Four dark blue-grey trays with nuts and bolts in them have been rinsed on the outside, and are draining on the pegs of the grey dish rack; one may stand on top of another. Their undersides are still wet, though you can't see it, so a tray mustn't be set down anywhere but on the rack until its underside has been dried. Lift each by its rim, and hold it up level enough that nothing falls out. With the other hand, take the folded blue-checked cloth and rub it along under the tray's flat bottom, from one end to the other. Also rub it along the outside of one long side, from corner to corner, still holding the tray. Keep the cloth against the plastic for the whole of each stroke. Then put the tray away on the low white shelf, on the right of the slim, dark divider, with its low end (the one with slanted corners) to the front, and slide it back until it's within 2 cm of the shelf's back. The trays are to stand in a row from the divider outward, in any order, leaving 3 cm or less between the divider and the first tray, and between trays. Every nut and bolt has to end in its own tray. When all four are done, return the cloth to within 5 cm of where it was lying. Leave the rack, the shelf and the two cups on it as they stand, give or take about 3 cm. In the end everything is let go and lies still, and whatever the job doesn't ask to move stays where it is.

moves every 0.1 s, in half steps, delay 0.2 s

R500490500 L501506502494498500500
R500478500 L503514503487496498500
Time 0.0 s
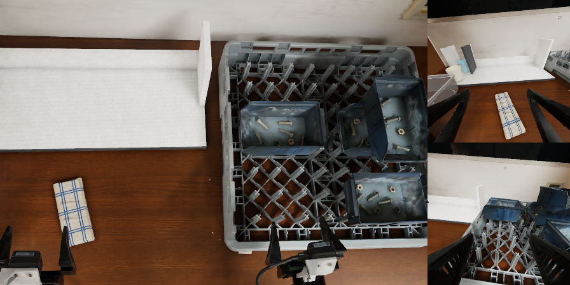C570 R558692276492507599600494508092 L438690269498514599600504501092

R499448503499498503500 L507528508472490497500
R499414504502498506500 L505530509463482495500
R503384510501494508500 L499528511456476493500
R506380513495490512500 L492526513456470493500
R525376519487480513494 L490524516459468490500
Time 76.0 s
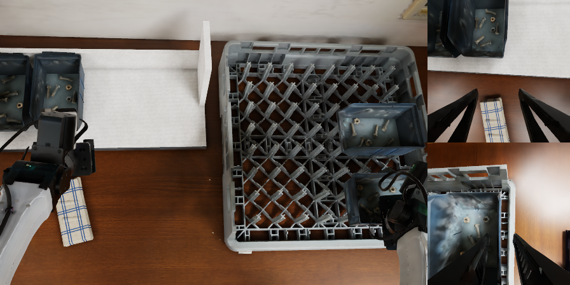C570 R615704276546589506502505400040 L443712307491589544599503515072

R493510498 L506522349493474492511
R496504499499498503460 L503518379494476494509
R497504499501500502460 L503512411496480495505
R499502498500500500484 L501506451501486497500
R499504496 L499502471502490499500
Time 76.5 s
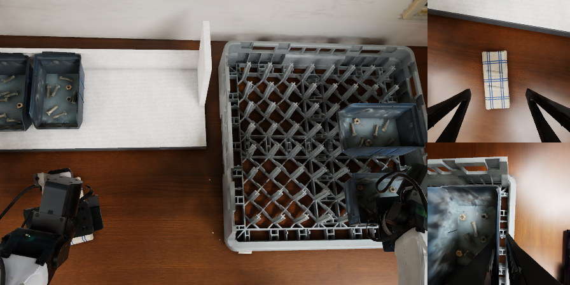C570 R614706276544590506503505400003 L445717281490592538596500526091

R499504496 L497500484501494502500
R499502496 L498498488
R499502496 L498498488
R499502496 L499498490
R499502496 L497500490
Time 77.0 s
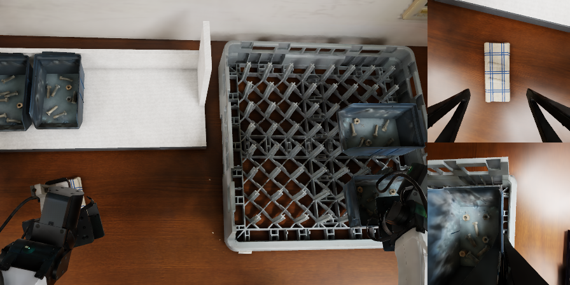C570 R614706276544590506503505400003 L445717278490592537596499529091

R499502496 L498502494
R499502496 L499502496
R499502496
R499502496
R499502496
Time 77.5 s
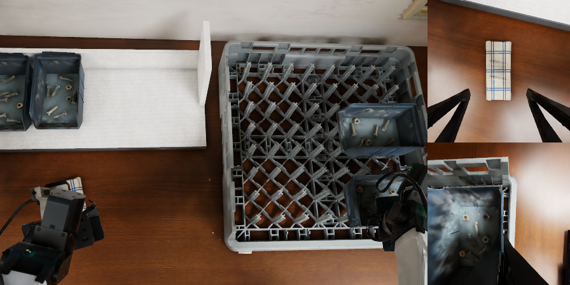C570 R614706276544590506503505400003 L444717277488592538595500530091

R499502496
R499494496 L497510509
R499484498 L493522519
R500460500 L488546535
R501436502 L484570541
R505408509506496498498 L483578526494502500500
R511384520513494496498 L489574512493504498500
R505370534520486491498 L494556502495504497500
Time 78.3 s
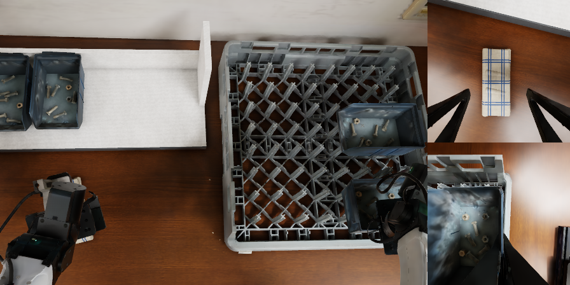C570 R611703271540592499504497400003 L443725284487591540595499531091

R495362544526480490498 L497542499495504497500
R460378544527464491498 L497526499495504497500
R430392550527450491498 L498518501
R402410555525436494498 L499512503
R391422554524430496498 L499512503
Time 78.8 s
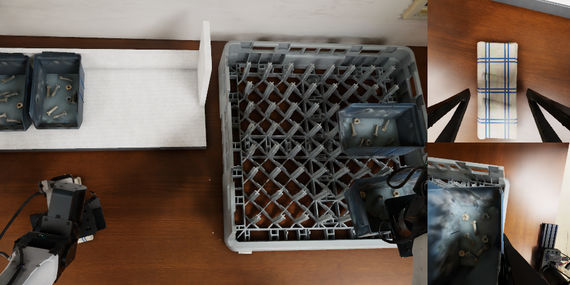C570 R606689272539592505519497402003 L443731284488591539595500530091

R386432551522430497498 L499512503
R383440546520430498498 L499512503
R379448543517430501498 L499508503497502499460
R377452542515430501498 L501504502499502498460
R375456542516428503498 L501500504502500499476
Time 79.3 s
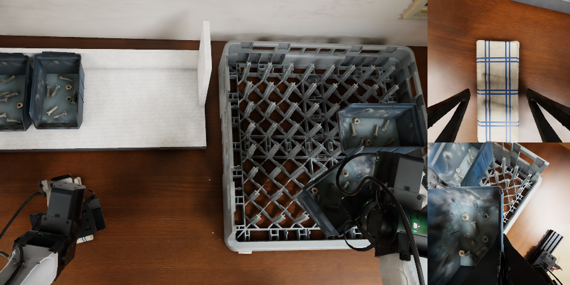C570 R583682280531591527562502422003 L442733284489592538595500530070

R374454547516428503498 L501500502502500499485
R372454552516428505498 L500500500500500500485
R368452561517428507498 L499500498500500500485
R365454569517428507498 L499488498
R363456569518428509498 L499476498
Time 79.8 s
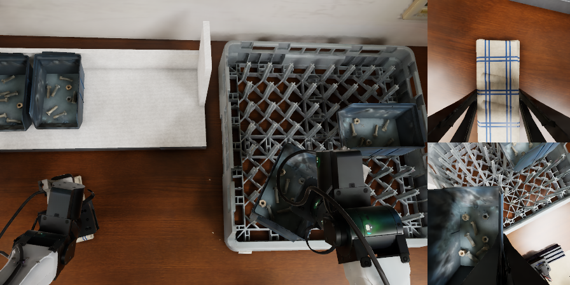C570 R560682285515592536591501459003 L442733284489592538596499529062

R360458568516428510498 L505450503507510502490
R358458569514426510498 L513424515520522504490
R354458570514424510498 L526412527537542503490
R352460569514424512498 L536418526544556505490
R350460569514424512498 L540434514544568505490
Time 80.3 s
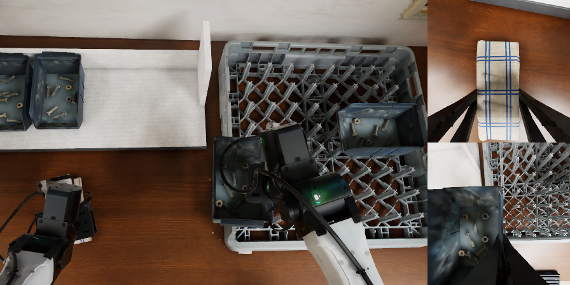C570 R536684296497593537600502504003 L443725285492589545598498522061

R347460568514422512498 L545442509543574503490
R353462564513424513498 L549442507544578499490
R359464558511426513498 L553440508545580496490
R384462546511440513498 L559440508547582489490
R404458535513452515498 L564438504547584483490
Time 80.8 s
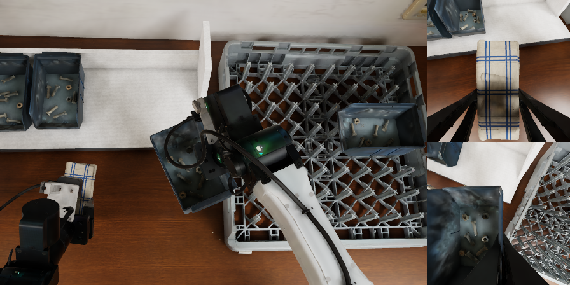C570 R512686308480594529588503548003 L449713288516570570598497481061

R433454520513470515498 L569436499543586478490
R452450513514482517498 L572442494540586474490
R463452508511490515498 L565448494532574475490
R465454507511492515498 L556444497529562478490
R467454509511494515498 L540446500525542486490
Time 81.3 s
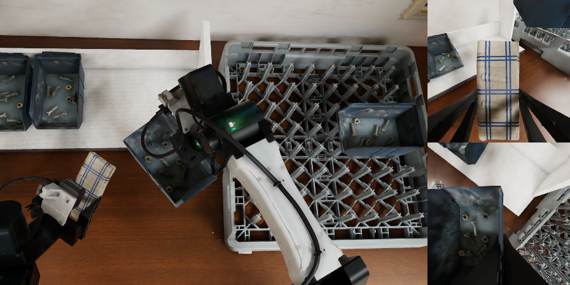C570 R505687311475593526578504563003 L456707290555548568580495440061

R467454509511494515498 L526452502520526491490
R471458507509496514498 L516464503515516493490
R479470507507496508498 L509470508511510496490
R489484504504498505498 L505474509510506497490
R496496501 L505474509508506498490
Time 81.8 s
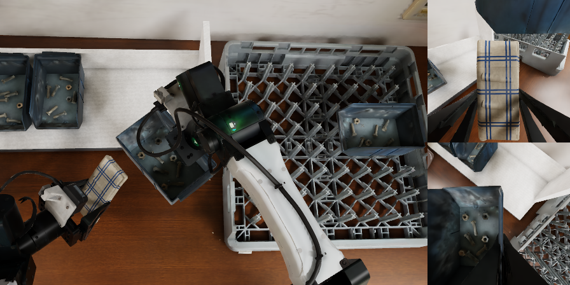C570 R500681312468590529576506565003 L460703289568539562568495427061

L503478510506504498490
L502486506
L501496502
hold
hold
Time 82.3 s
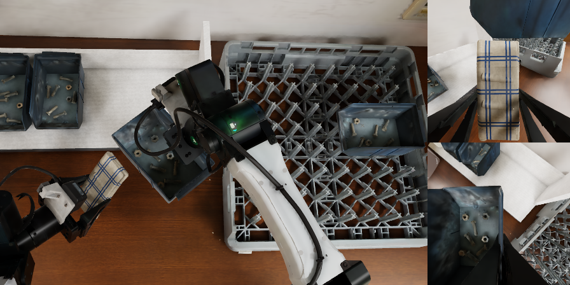C570 R500681312468590529576506565003 L461700291570536561567497426061

hold
L517506526
L536514554
L555520581498496501490
L563524591494494500490
L547498580494490500490
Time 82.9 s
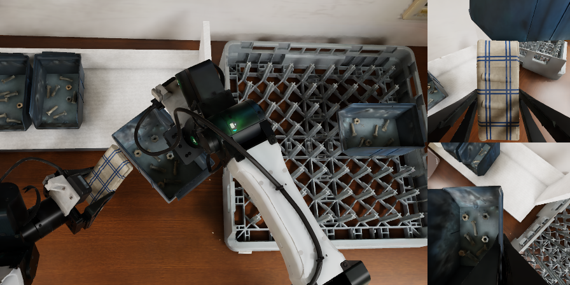C570 R500681312468590529576506565003 L465701298571535561565499424061

R499504498 L530466566496490501490
R501504497 L510450537498490501490
R501504497 L503452516498492501490
L501464504
L503468503506496500490
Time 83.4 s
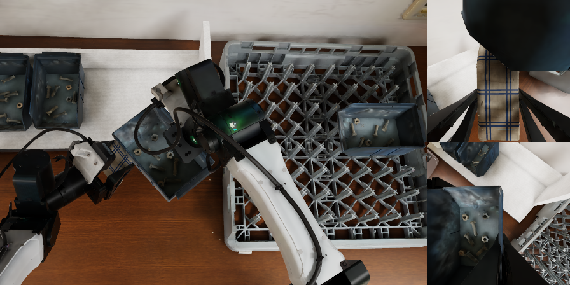C570 R500681313468590530576506565003 L471699308570539560567496426061

L515478489
L529484474
L544486454
L554490440
L555492436
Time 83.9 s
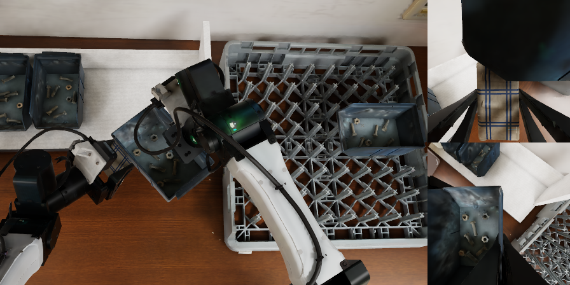C570 R500681313467590529575506565003 L475696305569538561567498426061

R504502499 L553494435
R504502501 L551494437499494496490
R504502501 L549494438499494496490
R504502501 L547494439499494496490
L546494439501492497490
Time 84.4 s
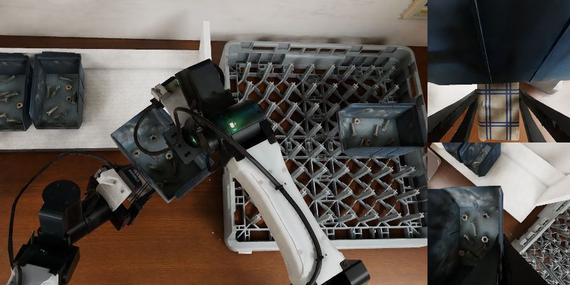C570 R500681312467590529575507565003 L487696292570539560565498424061

L546496439501492497490
L544496442501492497490
L537496450501490497490
L530494457501488497490
L504512465503488497490
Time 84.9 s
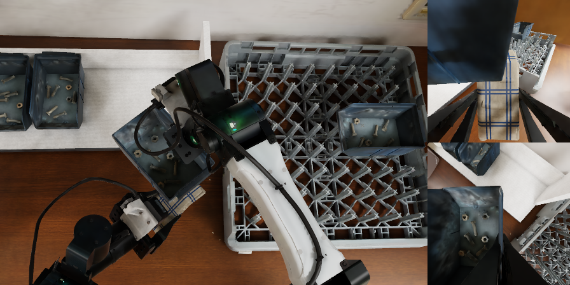C570 R500682312468590529576506565003 L498696280571539559564498423061

L481532473503490497490
L437530453501490497490
R498496501 L406524429496492501490
R498496501 L408472431
R498496501 L432426444505500496490
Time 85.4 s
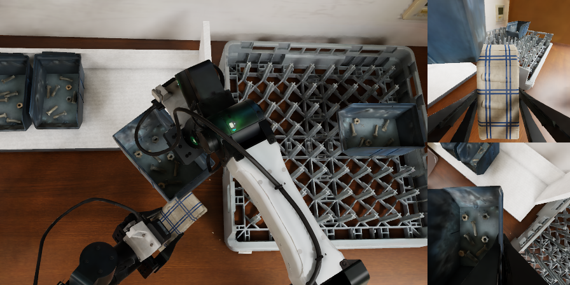C570 R500682312469591528576506565003 L491700271568540561568497426061

R498496501 L478410478509504495490
R498496501 L514402510513504494490
R498496501 L537444530510504497490
R498496501 L541498535
R498496501 L538528534
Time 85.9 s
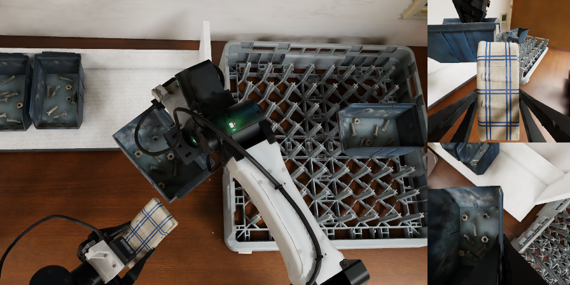C570 R500682312469590529576506565003 L486684267570535562567498426061

L531526532499494503490
R498496501 L517510522500494500490
R498496501 L504500513500492500490
R497496499 L488492523501494497490
R497496499 L478488535501494497490
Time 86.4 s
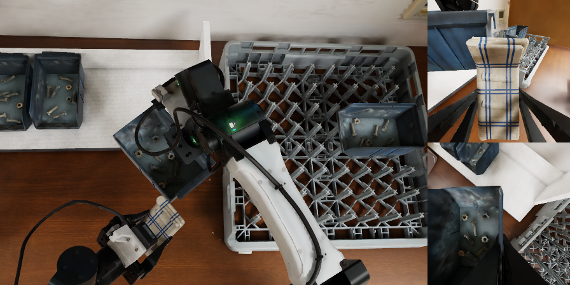C570 R501682313469591529576505565003 L491690272570539560566498425061

R497496499 L463488550
R496496499 L458484553
R497496497 L459484555506502498490
R497496497 L461482555508504498490
R497498497 L461484555508506498490
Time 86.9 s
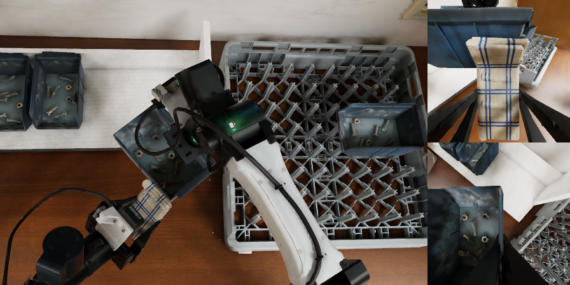C570 R501682313469590530576504565003 L482690282567540562569496428061

R497498497 L460482557508506499490
R497498497 L460480557508506499490
R496498495 L458480558508504499490
R496500495 L456482558506504500490
R496502493 L456486558
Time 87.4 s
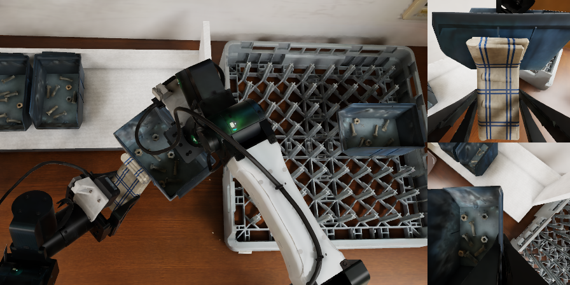C570 R501681313469590530576504565003 L473689293569538562568496427061

R496502495 L456488558
R494502496 L456488558
R494502496 L461490555
R496502495 L465490549
R494500496 L466492517
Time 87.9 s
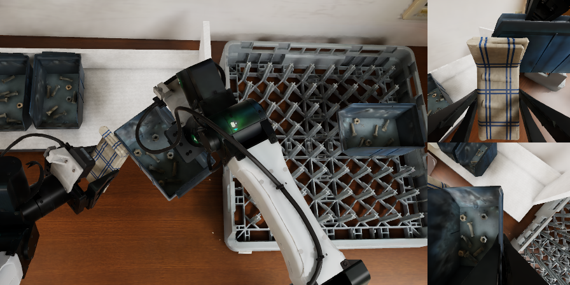C570 R501681313469590530577505564003 L463688304569537561568495426062

R494500496 L463494491
R497502499 L463496470
R506502506 L464492459
R514502510504504494498 L481490466507504502490
R514502512504506494498 L496496474504504501490
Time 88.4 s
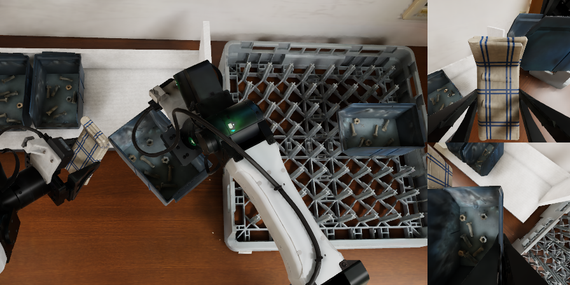C570 R498681311465590527574509567003 L453687304568537563569496428062

R514502512504506494498 L508506480
R514502510503506495498 L507510483
R511502509503506497498 L507510483
R509502508 L507510483
R506502504 L505506488
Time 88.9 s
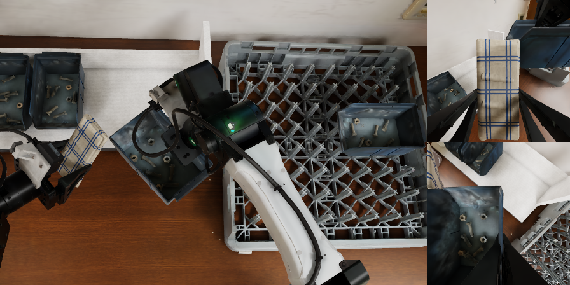C570 R499681312467590528575506566003 L453686303569536562568497427062

R506500498 L504502492
L503502497
hold
hold
R499496498
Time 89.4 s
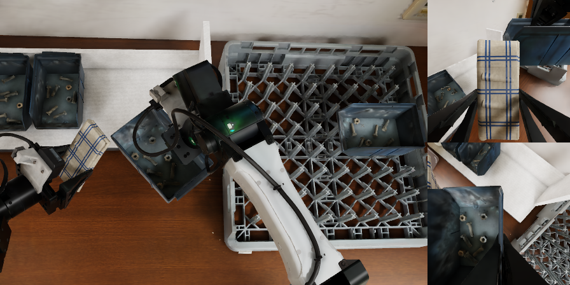C570 R500682312468590529575505566003 L453687302569537562568497426062

R499496498
R499496498
R500496500
R500494500
R500494500
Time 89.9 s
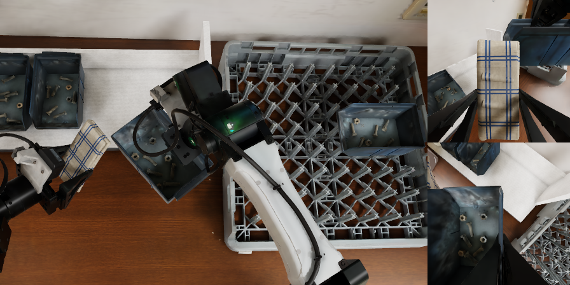C570 R500682312468590529576506565003 L453687302569537562568497426062

R498508488500494500498 L495510497496492506490
R497522478500488500498 L491520492492484509490
R494556454500476500498 L484540484482464516490
R489582434500464500498 L479554480474450523490
R483604409498454501498 L472566479466438526490
R476614399498446501498 L461574483460428526490
R474616393498444501498 L452578482457422524490
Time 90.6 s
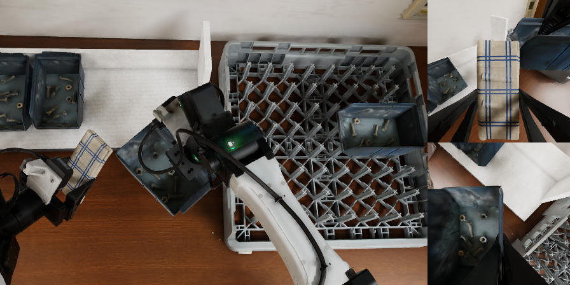C570 R501695304466590527569505572003 L453694296554550568579497439062

R476614394497442499498 L447578479457418522490
R479610404496446499498 L443574479456416519490
R481604416498450501498 L442570477457416516490
R485588440499462503498 L443570479458416513490
R487576454496472501498 L447568479459416509490
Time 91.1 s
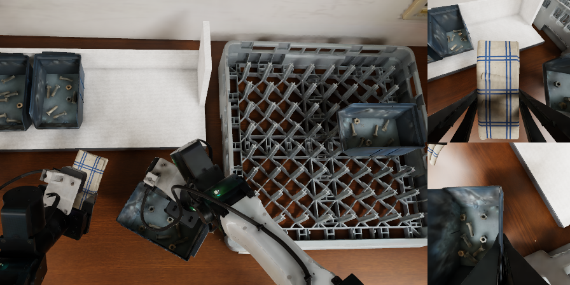C570 R498720285459590514543505590003 L449711288515579560598495481061

R489558472496482501498 L452560488466420507490
R491550478494486500498 L458554499474426504490
R495544478491488497498 L468552506484444503490
R495540478491490497498 L475554508492458502490
R496536480491490497498 L485538513499474504490
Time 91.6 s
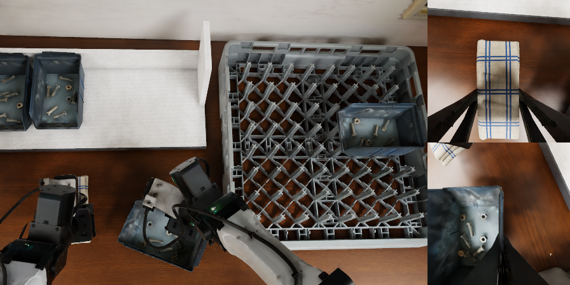C570 R497725283457589514537503593003 L444727283494592539598497522061

R496534480491490497498 L488532508499484504490
R494534481491492497498 L490522501497490505490
R494534483491492497498 L491516497498492507490
R495526485493492498498 L489512497498494507490
R497514490497496499498 L489510499498496507490
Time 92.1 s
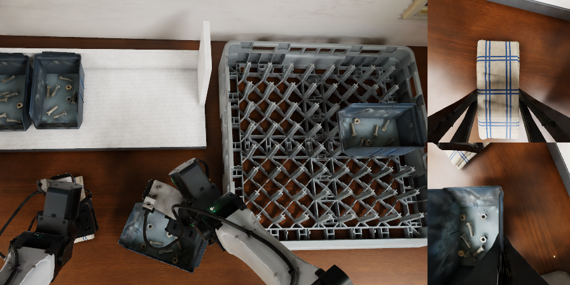C570 R497728281457590511535505593003 L443730284492592539596496528061

R499504496 L492508501498496507490
L492508501498496507490
L492506501500496506490
L495502504
hold
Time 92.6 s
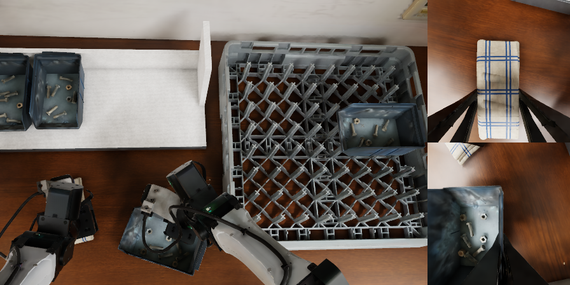C570 R496729280457590509533506594003 L442732284490592538595499530062

hold
hold
hold
hold
R500500500500500500539 L500500500499500498531
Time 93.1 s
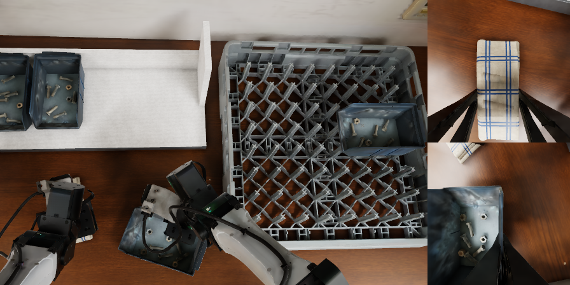C570 R496729280457590509533506594003 L442732284488592538595500531062

R500500500500500500539 L500500500499500498531
R501500502500500500523 L501500502499500498519
L501500502
L501498502
hold
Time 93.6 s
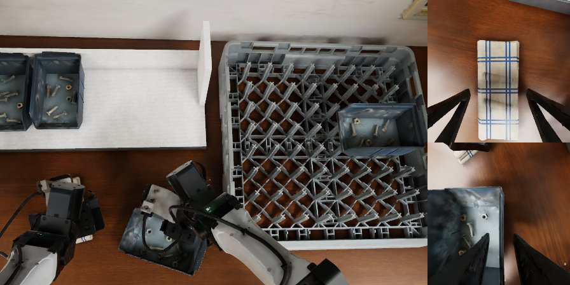C570 R496729280457590509533506594040 L442732284488592537595500531091

R508484499 L501482502
R516466499 L503466501
R527440498 L504440507
R529410505506500504500 L504416520510500499500
R524398517511500509500 L504414524514500498500
R516400524514500510500 L502424520512500498500
R515416527518506509500 L507448508508510499500
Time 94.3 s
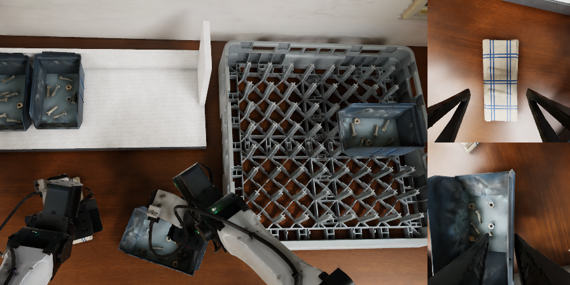C570 R502724276461592504533510594040 L442724283488593535595501530091

R516428529519512507500 L512462505508520499500
R541420543517532501500 L523466495508544499493
R570412555515552493500 L531466484506564500493
R589402574511572490500 L537470471505580503491
R596394583511580488500 L542480461503588503495
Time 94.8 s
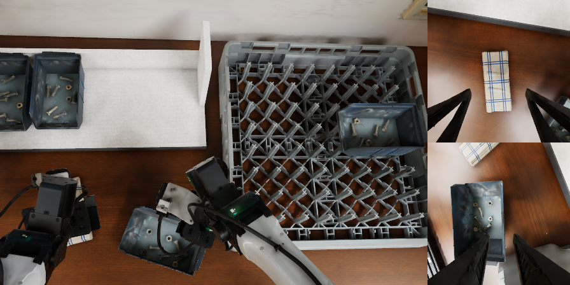C570 R508713279461592511542507591040 L444716283494591541599499516085

R602398583508586487500 L542484459503592503492
R606400581506588486500 L542484461504594501494
R609404578506592487500 L545482463506594500492
R609414578505594490500 L547482462508596499495
R613436569501596491500 L548480461510596497492
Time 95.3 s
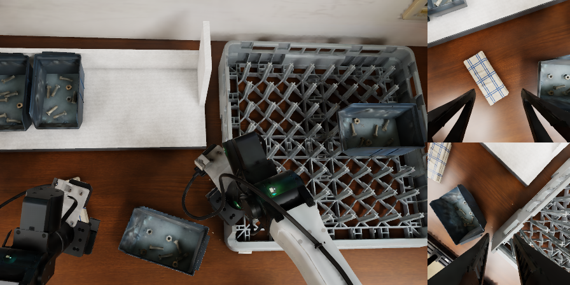C570 R526696291480595525580501560040 L451712278515591540594500465071

R615446564500598494500 L548478466513598494494
R617452557504600494500 L548470472516598491492
R618454552509602495500 L548464480520598489495
R618462546511604496500 L549464482519596488492
R620468541513604496500 L548468478518596486494
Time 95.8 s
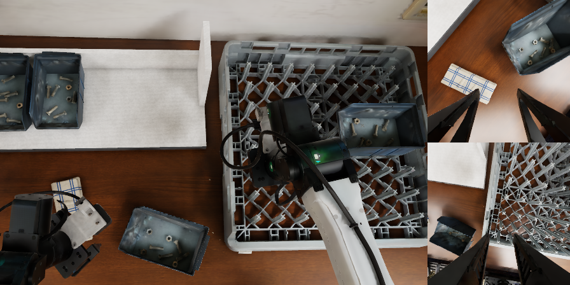C570 R546686302499596529600499505040 L458710269536590525560498420059

R620478535515606495500 L546470479518596484492
R621482530517608494500 L546470481519594481495
R622486526520610489500 L544470481519592479493
R624488525523612486500 L544472481518592477495
R626488525524612482500 L540474487519578479495
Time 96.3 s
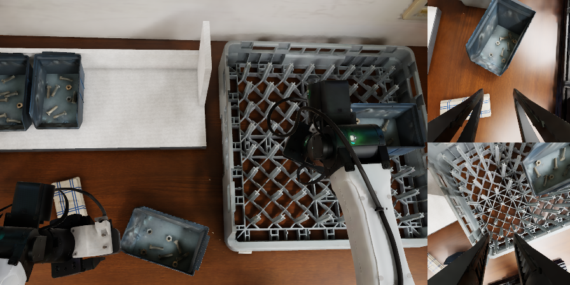C570 R568686309521594527580499440040 L465707263551586498503496400045

R628488524525612479500 L533478491517562482500
R629486522524612476500 L524480496514540485500
R627486516521610474500 L519484500511524488500
R607484512519592475500 L515488500507514489500
R589480509517574476500 L512488498504508492500
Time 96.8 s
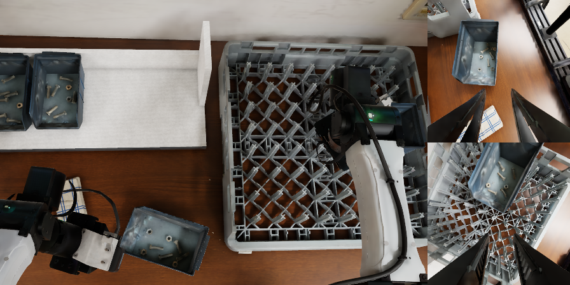C570 R588688314544589512528499404040 L469705262553584487473502404042

R560476504515550481500 L512488498504506492500
R543474503513530483500 L512488498502504493500
R531476498508518487500 L511490501502504493500
R528478497506512487500 L506492500
R527478498505510488500 L504496501
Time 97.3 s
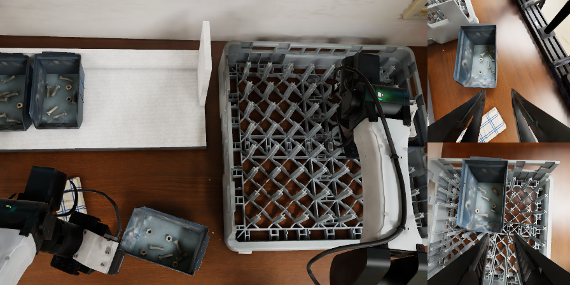C570 R593688315550586506507503400040 L470705261555583487471504404042

R526480496503510489500
R522482497503508491500
R515492500502506493500
R506498498
hold
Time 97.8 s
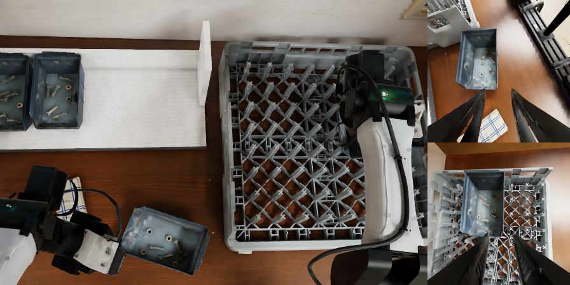C570 R597686315555583505502505400040 L470704261556582487470505405042

hold
hold
hold
L511502501
L520504504
L539526502
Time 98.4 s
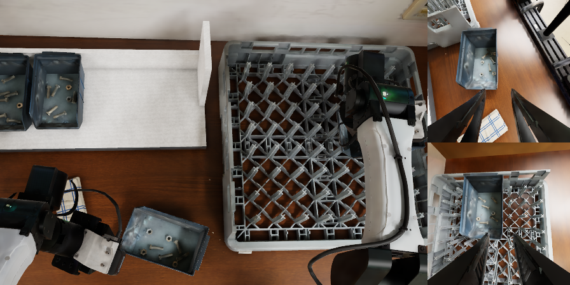C570 R597686315555583505501505400040 L471704261556582486470505405042

L551544501
L553566483490494501500
L547580468482492504500
L540580468482490504500
L534576470485490505500
